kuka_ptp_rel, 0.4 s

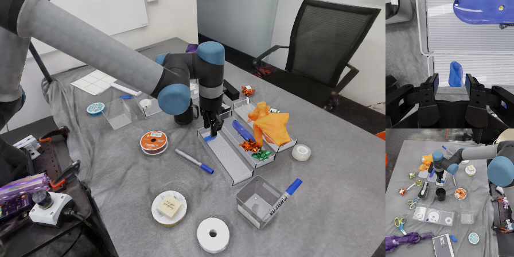R joints -214 -50 87 -127 -90 -23, 643 -268 58, -1 1 -100, -18 -98 -1, 42. Camera 273 -730 604, 40 62 -68, 81 -58 -6

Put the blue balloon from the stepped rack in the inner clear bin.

PTP_REL {A1 -0.18, A2 -0.26, A3 0.02, A4 0.24, A5 0.00, A6 -0.18}
GRIP(41.8)
